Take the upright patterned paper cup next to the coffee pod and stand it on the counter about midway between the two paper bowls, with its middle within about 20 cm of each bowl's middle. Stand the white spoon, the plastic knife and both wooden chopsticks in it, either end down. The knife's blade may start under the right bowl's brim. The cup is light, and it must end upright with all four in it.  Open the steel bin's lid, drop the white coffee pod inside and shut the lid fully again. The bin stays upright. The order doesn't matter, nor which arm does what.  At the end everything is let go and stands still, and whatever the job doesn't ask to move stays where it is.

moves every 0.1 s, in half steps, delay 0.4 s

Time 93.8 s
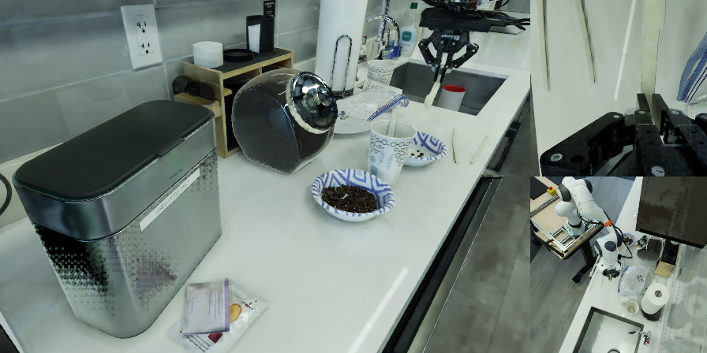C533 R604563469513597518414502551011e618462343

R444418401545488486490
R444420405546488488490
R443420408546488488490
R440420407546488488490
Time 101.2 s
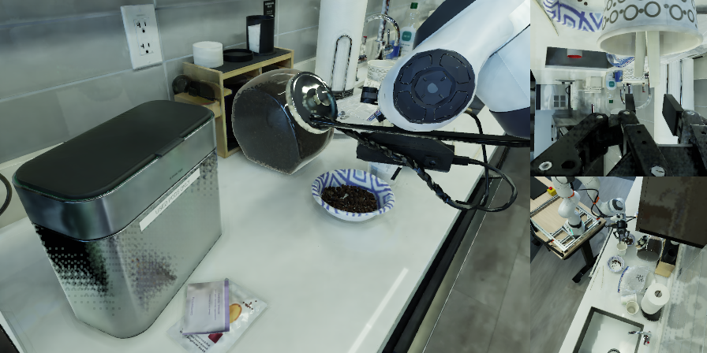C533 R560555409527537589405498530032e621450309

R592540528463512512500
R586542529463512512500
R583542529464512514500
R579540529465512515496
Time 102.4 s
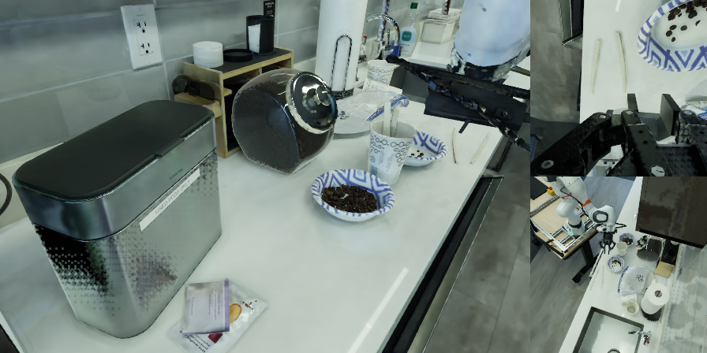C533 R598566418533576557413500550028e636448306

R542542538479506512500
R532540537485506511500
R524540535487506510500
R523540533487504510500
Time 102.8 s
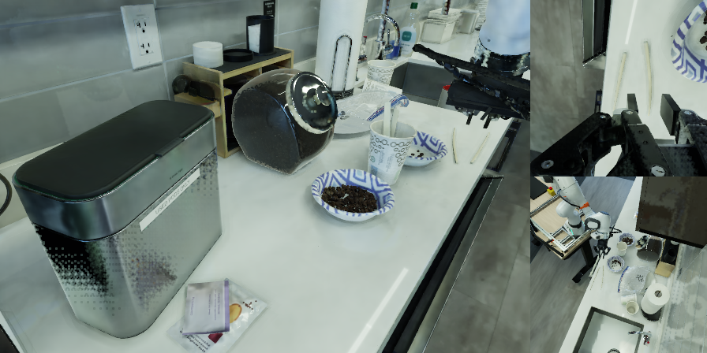C533 R610573419528586542417500556028e637449309

R523536533489504509500
R523530533491504508500
R521524532492504507500
R518520531494502506500
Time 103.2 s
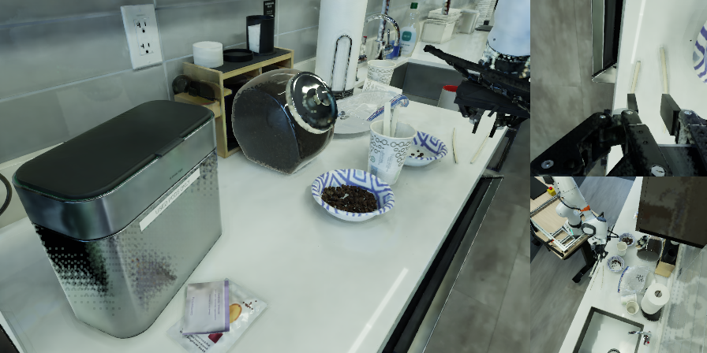C533 R614579421525590535419500558028e635449314

R517518530496502505500
R519518529496502505500
R519518529496502505500
R516514528
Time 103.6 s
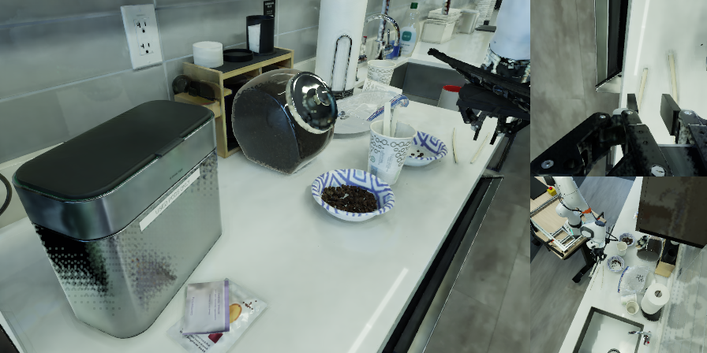C533 R616582421523593530420500560028e633450317

R512508530
R511504528
R509502527
R509502525
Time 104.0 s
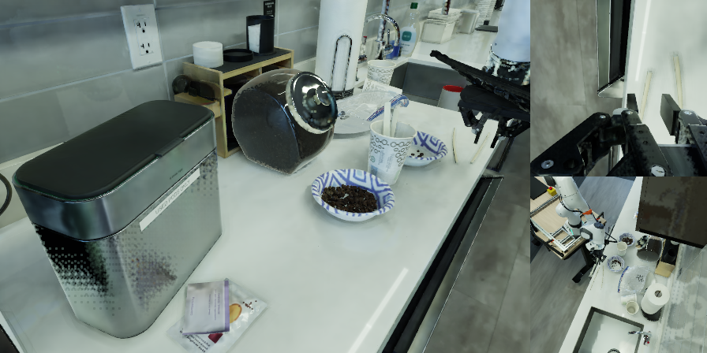C533 R617585422521594527421500561028e632450319

R509502525
R508504523
R507504517
R502504508
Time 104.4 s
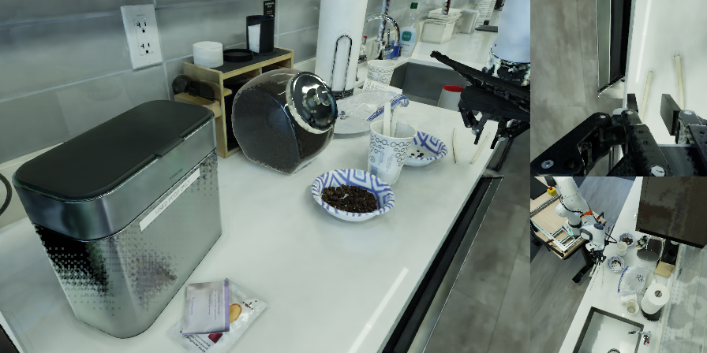C533 R617585422521594527421500561028e632450320

hold
hold
R498498497
R498496497
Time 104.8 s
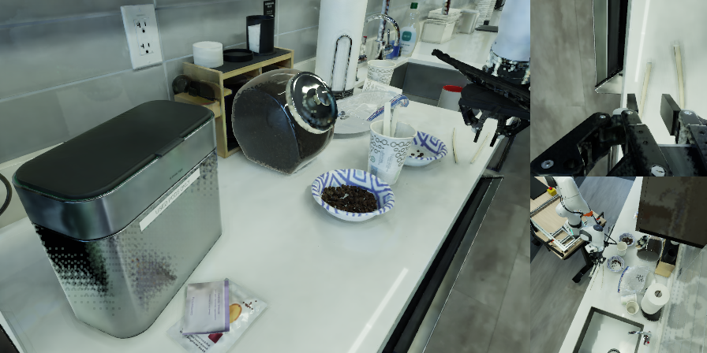C533 R619585425521594527421500561028e631451321

R498496497
R498496497
R498496497
R498496497
R498496497
R498496497
R498498497
R498498497
R498500497
R500500496
R500502496
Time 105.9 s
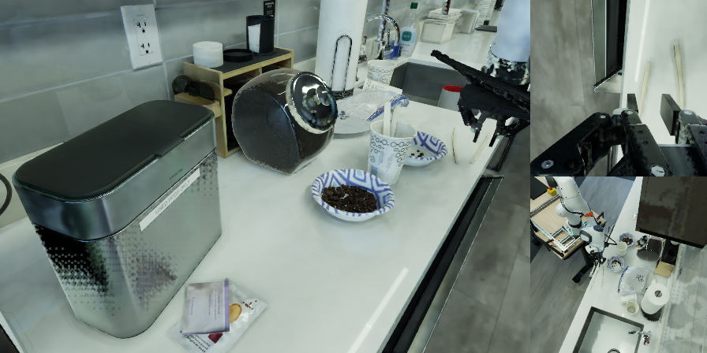C533 R619585426521594528421500561028e630451322

R500502496
R501512502
R503520510
R505536520
R509550532
R510558534
R513560534
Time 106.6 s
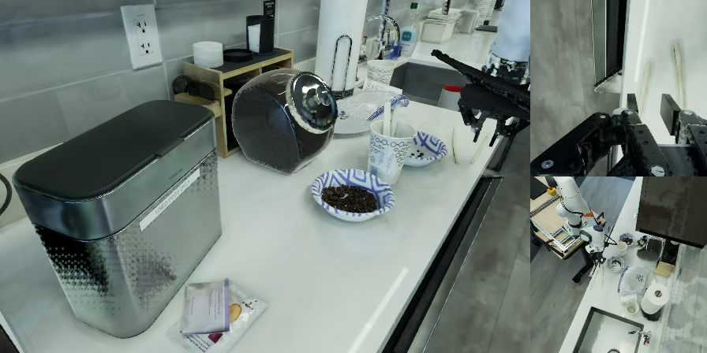C533 R619585425521594527421500561028e630451323

R513552532
R511544528
R510534526
R509528525
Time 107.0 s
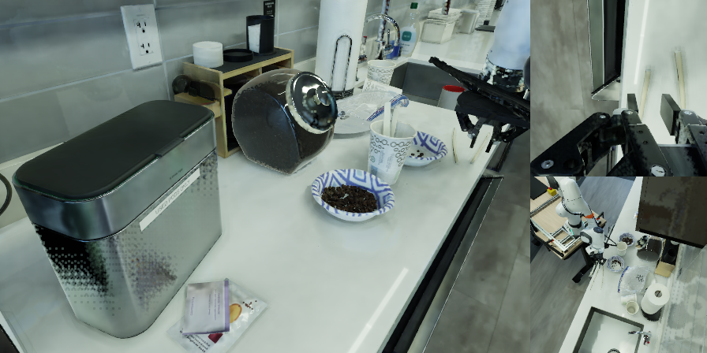C533 R618591426520594527421500561028e628452326

R508524523
R509522520
R509522520
R509524520
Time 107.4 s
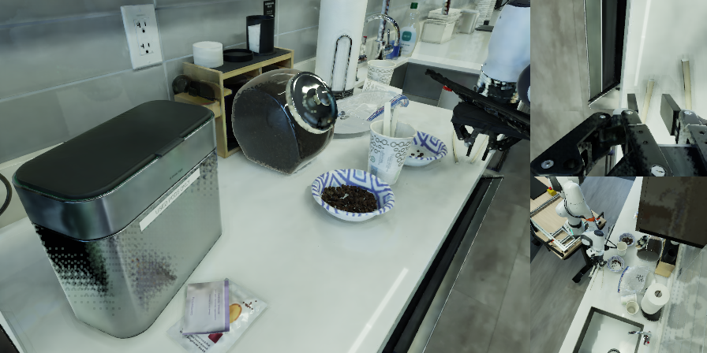C533 R619596427520594526420500560028e625454331

R509524520
R509524520
R509520520
R508520518
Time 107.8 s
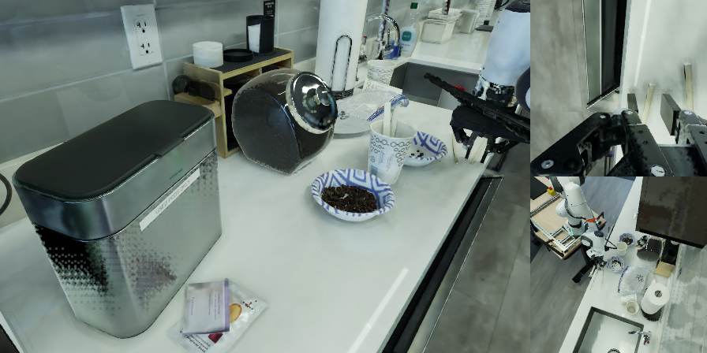C533 R619597427520594526420500560028e624455332

R509520516503504498471
R509520516503504498471
R509520516501504497474
R506518515501502497484e487512521
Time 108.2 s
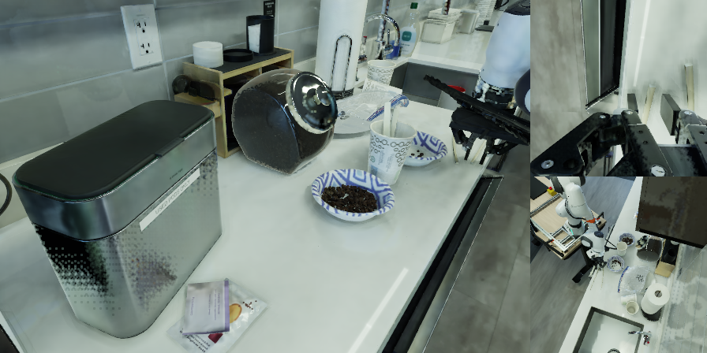C533 R619598428520594526420500560028e623455333

R506518515501502497493
R507512512501502497495e489508518
R507512512501502497495
R507512512501502497495
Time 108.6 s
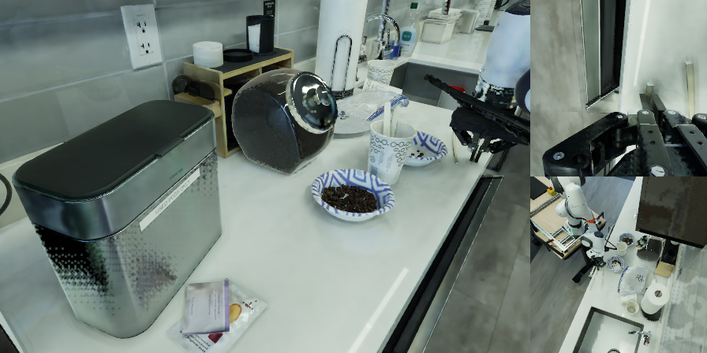C533 R619598428520594527420500560004e623455333

R507512512
R507512512
R507512512
R508512509
R506502506
R505490504
R505472501
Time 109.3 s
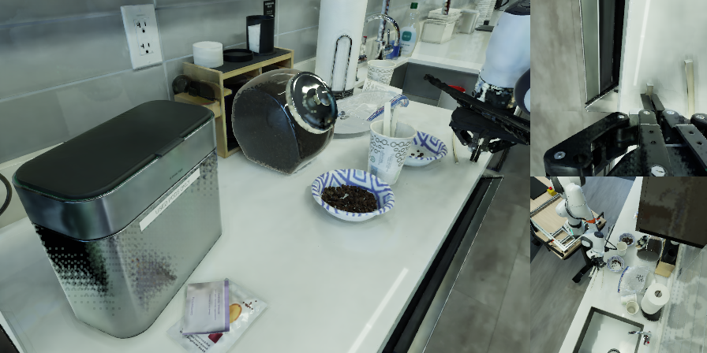C533 R619598429520594527420500560004e623456333

R505454501
R502410499493504504495
R499372494489504509495
R482350485481508515495
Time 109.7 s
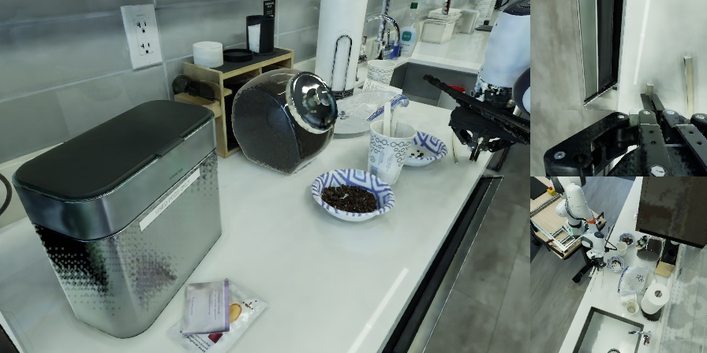C533 R619598429520594527420500560004e624455333

R472346475476514523495
R463358468472518527495
R458372466469520531495
R467414475478512522495
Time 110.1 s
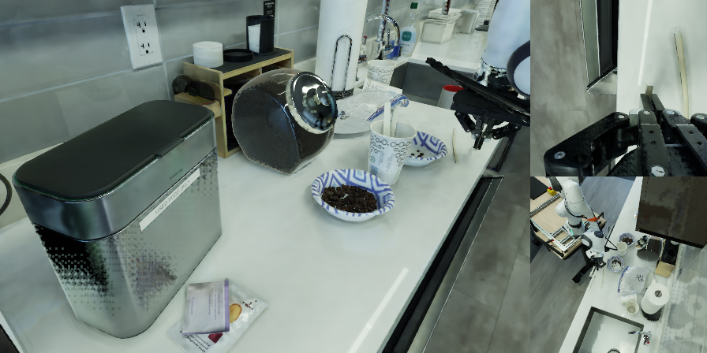C533 R620586431520596522423501564004e627453327

R477450483486504512495
R486480487493500504495
R489494488495498503495
R491496489
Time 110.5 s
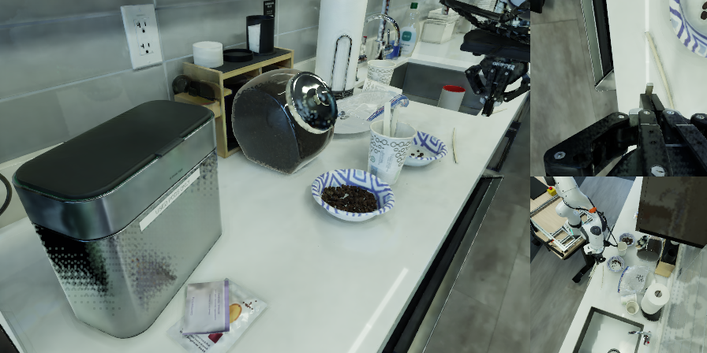C533 R616566428507599508431499573004e633450318

R492496491
R494494494
R495494496
R497494499
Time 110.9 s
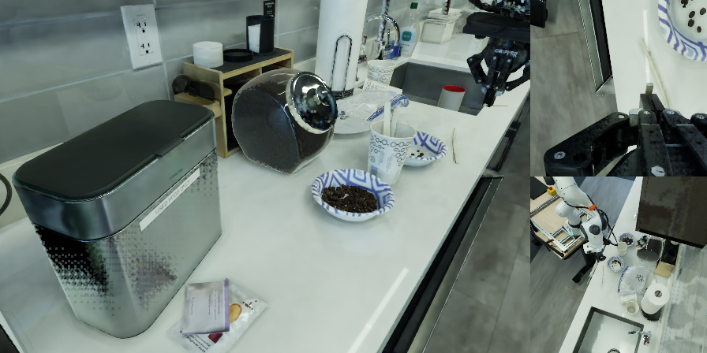C533 R614565427506600506432500573004e633450317

R499494498
R500496500
hold
hold
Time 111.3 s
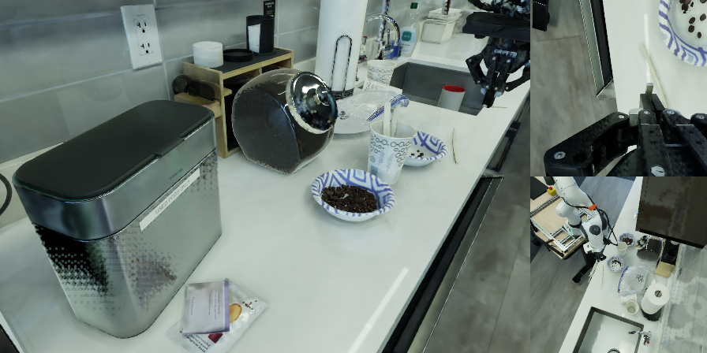C533 R614565427505600505431500573004e633450317

hold
hold
hold
hold
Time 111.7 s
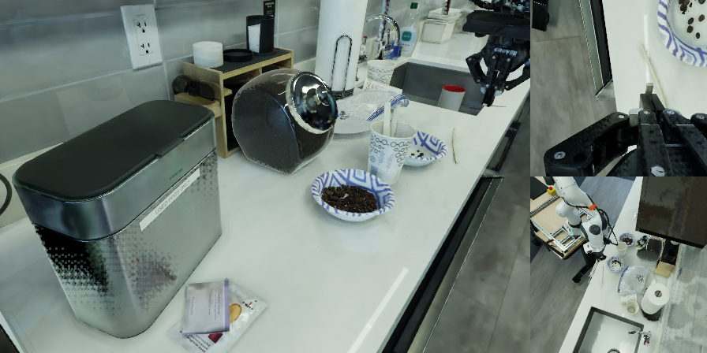C533 R614564427505600505431500572004e633450317

R481484490494502506495
R462468482488504511495
R429438472481508523495
R405414467474510531495
R390400464470512536495
R388396465470512536495
R389400467470512536495
R390406468470514536495
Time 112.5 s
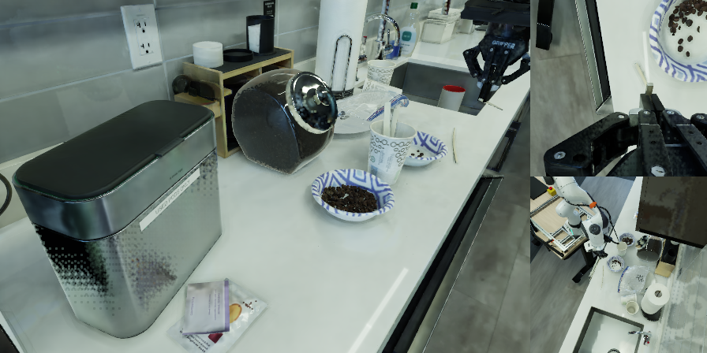C533 R605557422495600495434500575004e634449316

R393408469470516536495
R394412471470518536495
R395414473469520534495
R395418473469520534495
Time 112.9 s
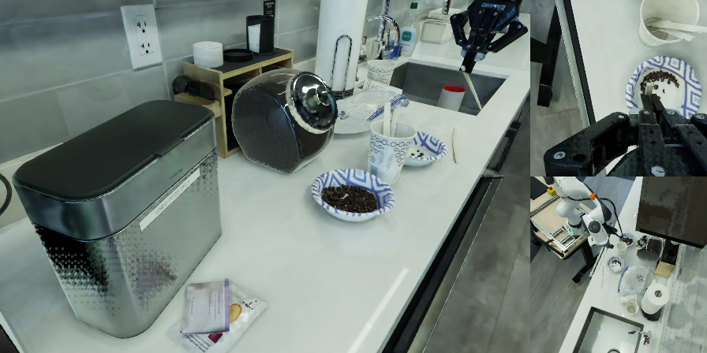C533 R586540414472594479438499578004e634449315

R403428470468520532495
R410438468466520533495
R426466464466522533495
R440490458469522534495
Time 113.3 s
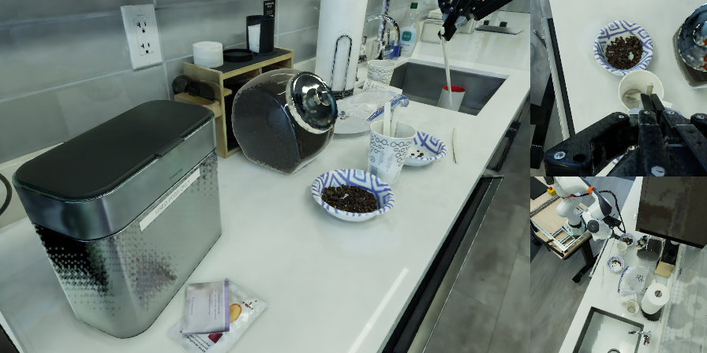C533 R568524407450580468442496581004e634449315

R467542470475518521495
R489582481484514509495
R502600496491512500495
R506612506496512498495
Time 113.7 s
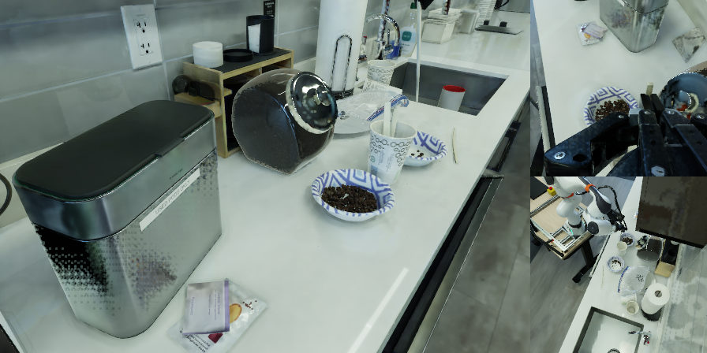C533 R554513401432562461447496585004e634449315

R505618513497510495495
R504612516499510494495
R504604519499508494495
R504594519501508493495
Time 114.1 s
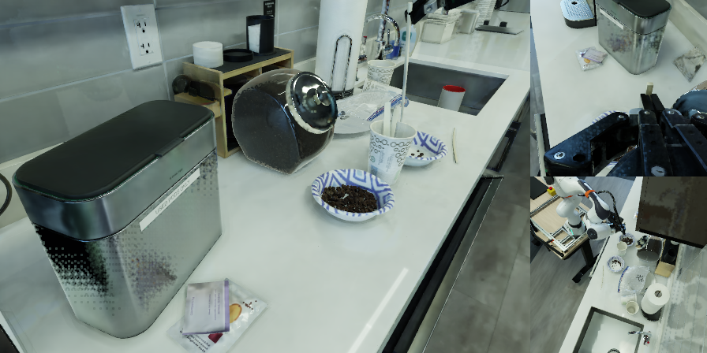C533 R552522396427554458449498586004e634449315

R505582518501508493495
R505574518500508491495
R507560517500510491495
R508556518501510493495
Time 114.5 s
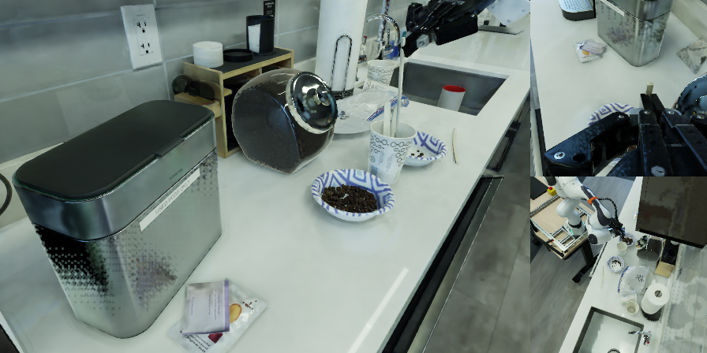C533 R551533396427554458450498586004e631450318

R507552517501508493495
R509552516501508493495
R509554516500508491495
R509556516500508491495
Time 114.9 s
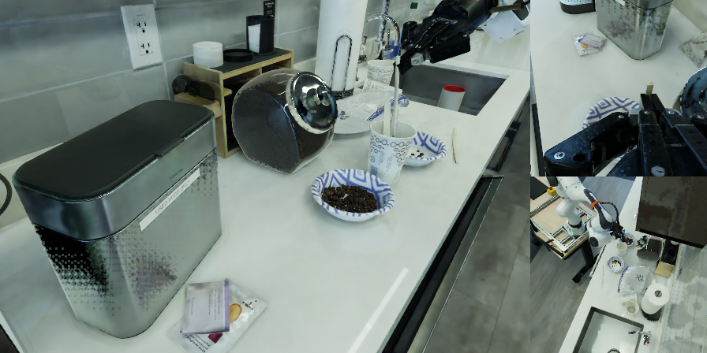C533 R551539396427554458450499586004e630450320

R509554516500508491495
R509548516500508491495
R509542516501508493495
R509536516501510493523
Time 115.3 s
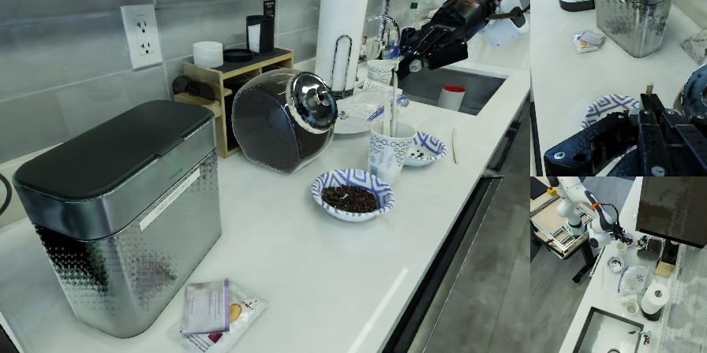C533 R551541396427554458450498586004e629451321

R509534516501510493523
R511534515500508491521
R510534513500508491512
R509530511498506492500
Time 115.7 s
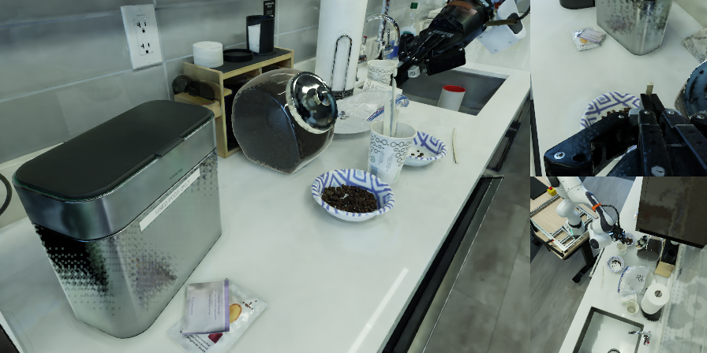C533 R551543396427554458450498586006e628451322

R506520506497504495500
R502510503
hold
hold
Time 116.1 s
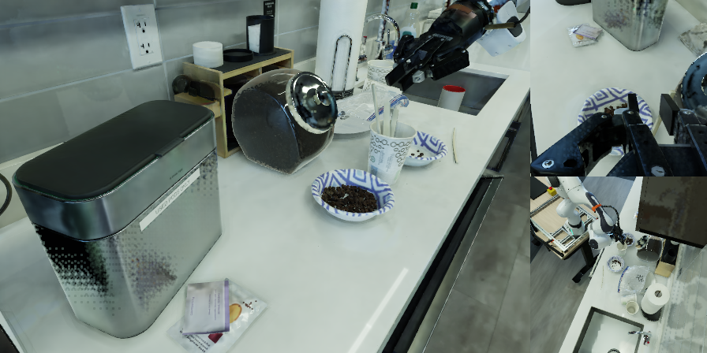C533 R552546398427555460452499588027e628451322

R500496500
R501496502
R501496502
R500496500
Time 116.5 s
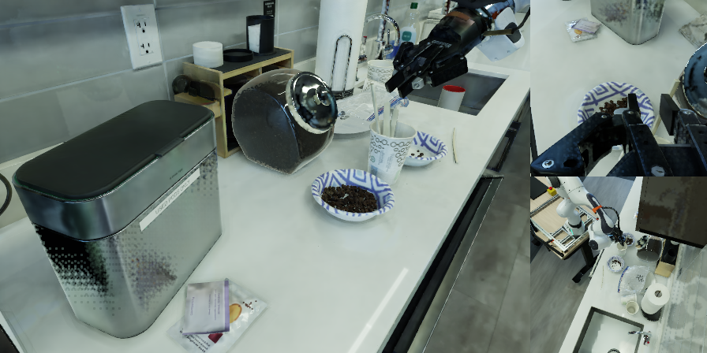C533 R552548398427556461452500588027e627451323

R500496500
R500496500
R500496500
hold
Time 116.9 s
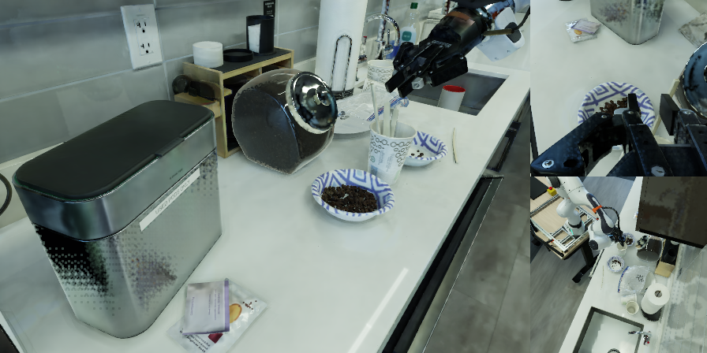C533 R552548398427556461453500588027e627451323

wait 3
R515476505
R529452514
R551450529502496496500
R570456543504492491500
R577470546505490488500
R575496551505486485500
R572522558506482483500
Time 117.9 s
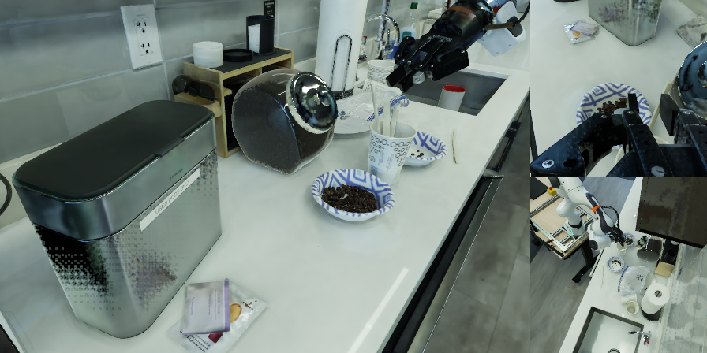C533 R554544401427556461453500588027e628451323

R571544563507478480500
R554546554507480484500
R555550556508478486500
R561550559510476485500
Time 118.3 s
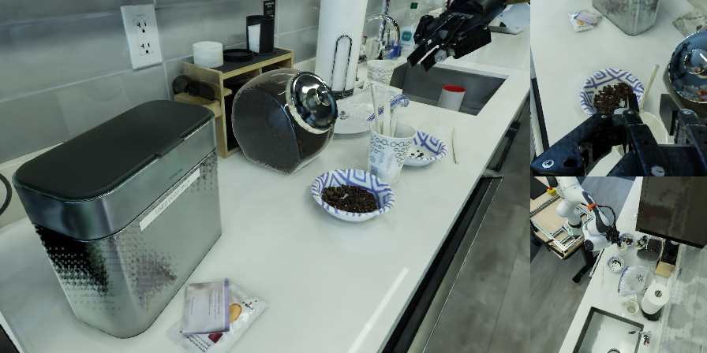C533 R565539408432562461450499587027e628452324

R572548565512474484500
R560540553509478488500
R563540554509478488500
R567544556511476487500
